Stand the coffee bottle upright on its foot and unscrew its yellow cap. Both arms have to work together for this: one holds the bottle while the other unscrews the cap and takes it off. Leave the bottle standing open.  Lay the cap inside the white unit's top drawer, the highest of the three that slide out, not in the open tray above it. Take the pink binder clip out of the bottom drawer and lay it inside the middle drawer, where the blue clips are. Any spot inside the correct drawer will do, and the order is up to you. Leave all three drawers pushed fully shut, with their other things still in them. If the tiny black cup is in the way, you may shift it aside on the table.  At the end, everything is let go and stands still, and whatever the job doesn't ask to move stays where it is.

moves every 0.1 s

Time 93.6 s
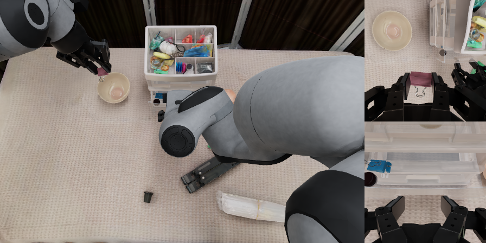C567 R496689337501583556600499501054e546551256 L444642346526597499597474499030e427545232

R502497475
R501497477
R501497478
R501497478
R500497478
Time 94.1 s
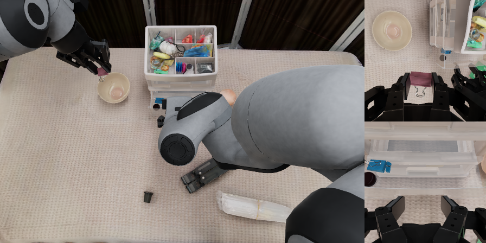C567 R496689332501583556600499501054e545550253 L444642346526597499597474499030e427545232

R500497478499499501500
R500497482
R500497485
R500497487
R500497488
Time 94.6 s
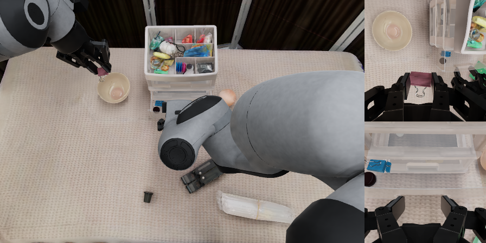C567 R496689330501583555600499501054e545549251 L444642346526597499597474499030e427545232

R500497489499499502486
R500497490499500501486
R500497494500500501489
R502498498
R502500500
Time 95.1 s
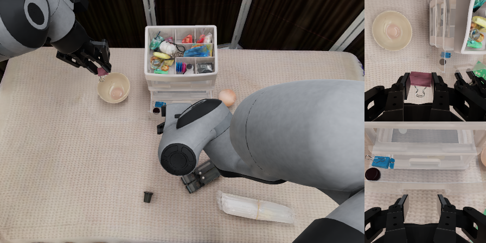C567 R496688327499583555600499502040e544548249 L444642346526597499597474499030e427545232

R500500500500500500500
R500500500
hold
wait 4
R500497494497501500500 L510504498501499502490
R500493487493501501500 L519508496502499503490
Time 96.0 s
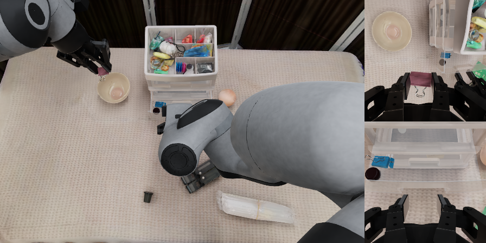C567 R496688326499584554600500501040e544548247 L445642347526597500597474499030e427545232

R509487482493502500500 L531515492502498505490
R520481480494502499500 L539521487502497506490
R529479479496503498500 L539523484502497507490
R537476480496504498500 L538525483503498508490
R543474482495506497500 L535524483503498508490
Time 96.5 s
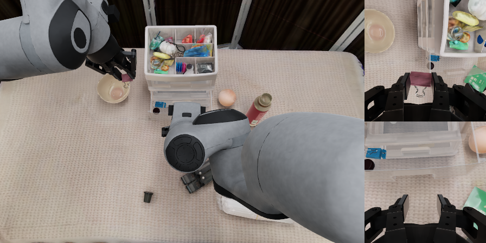C567 R500683320500589546600502496040e543545236 L459647345523597503597477499030e430545232

R547473483494507497500 L535525484503498508490
R536478486496505498500 L523518487503498507490
R535478484495505499500e519497448 L524519489503498507490
R537479483493506499500 L525521491504498507490
R542479483490508498500 L531524491504498507490
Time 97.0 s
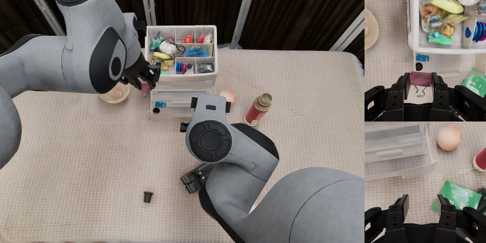C567 R516674317506592539599501484040e547543217 L473655341516598507599484499030e433545232

R531484485492505498500 L524520492503498506490
R531484485491506499500 L526522492504498506490
R533484484490507500500 L527522494505498507490
R538483483487508501500 L532525494506498508490
R529487486490505501500 L525520494504499507490
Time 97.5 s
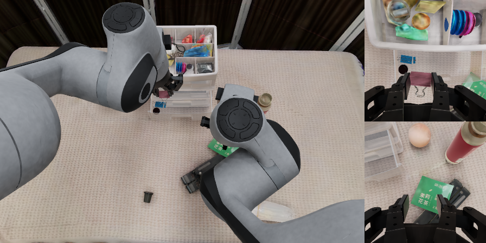C567 R529667314509595529596499473040e555545205 L485662339510599512599490499030e437547236

R529485486490505502500 L528521495505499507490
R530483485489506502500 L529521497506498508490
R535481484487507503500 L534522499508498509490
R538477485486508504500 L529526501506498507490
R539476485487508505500 L521529504504498504490
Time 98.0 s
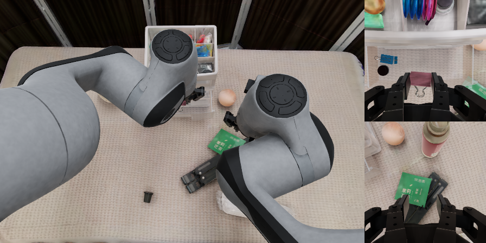C567 R542661310509598517592499462040e561547196 L497670337502598518600498499030e441549241

R539476486487507505500 L511530508503498503490
R529483488490504504500 L503523509502498502490
R525485488491503504500 L500520508
R522488488491503504500 L499516507
R521488488491503504500 L499514506
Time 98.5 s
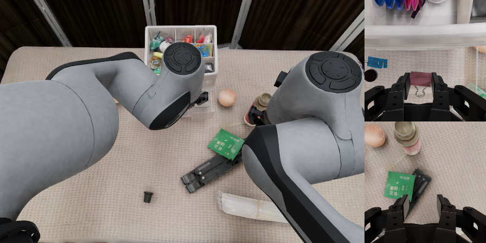C567 R553655307505599510589499455040e563550191 L498678338501598519600499500030e444552246

R519489490492502504500e510503496 L499513506
R516490491493501503500e509503498 L500511505
R512493492494500503500 L500509505
R509494492494500502500 L500508504
R509495492494499502500 L500508504
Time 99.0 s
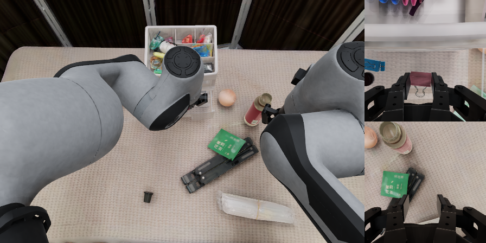C567 R559651305502600505587501451040e565551188 L498682339501598519600499501030e445553249

R509495492494499502500 L500509503
R510495493495499502500 L500509503
R510495493495500502500 L499510503
R508496493495499502500 L499508503
R506497493495499502500 L499505503
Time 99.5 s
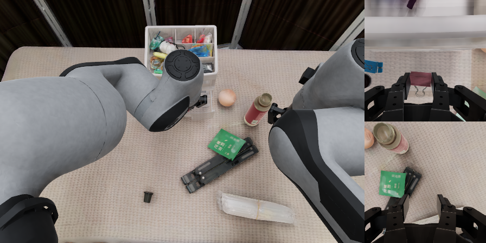C567 R561649304501600504586501449040e565551187 L498685339501598519600499501030e446554251

R504498494496498501500 L500503503
R502499495496498501500 L500501503
R502500495496498501500 L500500502
R502500495496498501500 L500500502
R501500496496498501500
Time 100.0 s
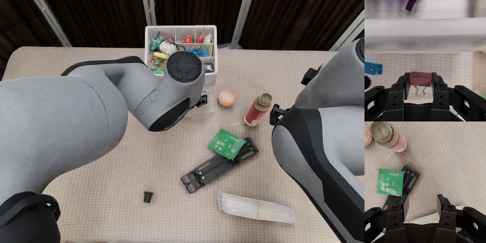C567 R562649303501600502587500450040e566551187 L498685340500598520600500501030e446554251

R500500498497499501500
hold
R497501502
R497501502
R498502502
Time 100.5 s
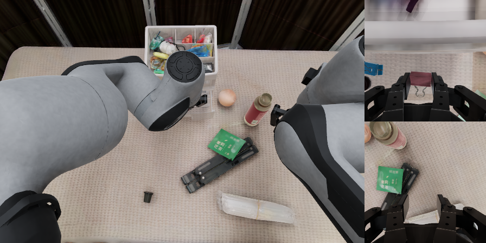C567 R562649303500600500587500451040e566551187 L498685340500598521600500501030e447555251

R500502501
hold
hold
hold
hold
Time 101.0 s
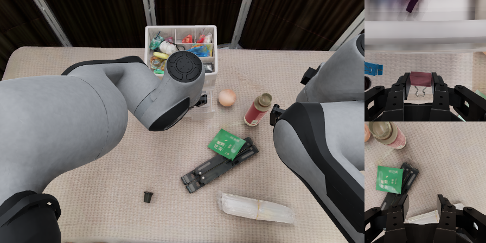C567 R562649303500600499587500451040e566551188 L498685340500598521600500501030e447555251

hold
L500500499500500500517
L500500499500500500517
L500500499500500500517
L500500499500500500509
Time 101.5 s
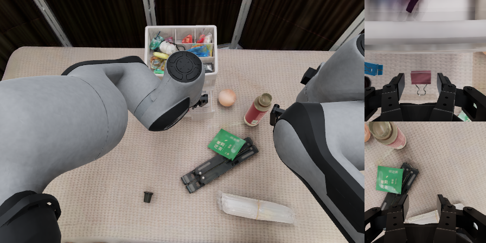C567 R562649303500600499587500451040e566551188 L498685340500598521600500501046e446554251

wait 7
L500489499
L500478498499500500500
L499464490497500500500
L497452481495500500500
L494459465491501501500
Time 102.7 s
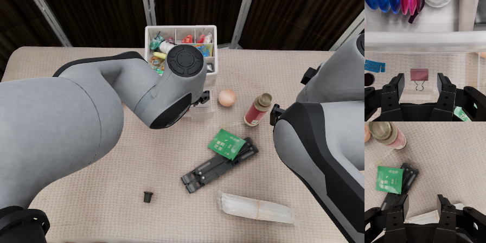C567 R562649303500600499587500450040e566551188 L499678339500598520600500503047e445552248

L491470452489502501500
L489484453490502500500
L488504456490502500500
L487518461489502500500
L489525478493502500500
